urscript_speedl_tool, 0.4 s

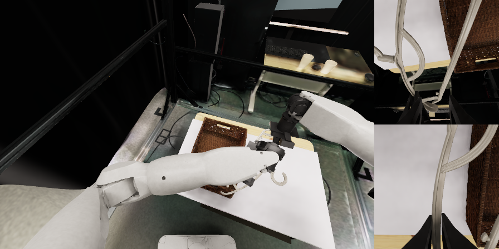R 394 602 346, -5 97 -23, -94 4 35, 11. L 267 550 259, 29 87 41, -82 0 57, 31. Base. Camera 849, 0 80 60, 100 0 0

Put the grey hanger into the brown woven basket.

speedl(in_tool([-0.021, 0.044, -0.039, 0.13, -0.10, -0.17]), a=5) # right
rq_move(255) # right
speedl(in_tool([-0.045, -0.022, 0.021, -0.02, -0.02, 0.01]), a=5) # left
rq_move(168) # left
set_base([0.000, 0.000, 0.000])
